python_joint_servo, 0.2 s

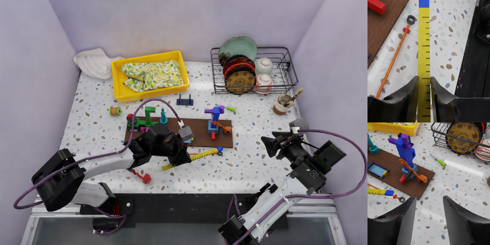R joints -52 32 44 -58 -73 -44, 190 -294 247, 88 42 -21, 43 -90 -1, 39. L joints -50 78 35 9 27 -6, 165 -16 102, 13 -86 -50, -88 -33 34, 18. Camera -159 8 966, 49 -1 -87, 0 -100 1
right.servo_j([-0.915, 0.553, 0.767, -1.010, -1.271, -0.767])
right.gripper.move(0.039)
left.servo_j([-0.871, 1.361, 0.606, 0.159, 0.463, -0.098])
left.gripper.move(0.018)

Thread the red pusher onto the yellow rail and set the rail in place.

right.gripper.move(0.040)
left.servo_j([-0.775, 1.255, 0.650, -0.012, 0.558, -0.221])
left.gripper.move(0.003)
